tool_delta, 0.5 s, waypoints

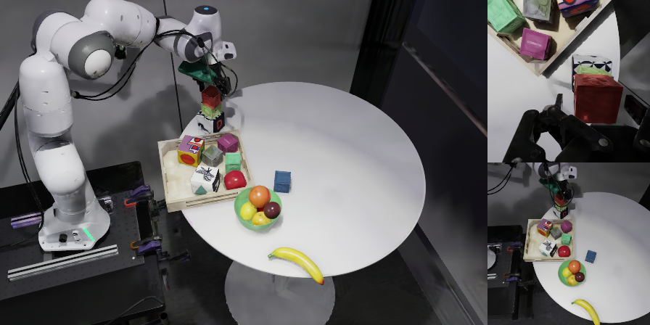R -112 1054 1218, 0 100 0, -83 0 55, 84. Camera 1222, 0 76 65, 100 0 0

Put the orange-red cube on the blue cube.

R502500499500500500460
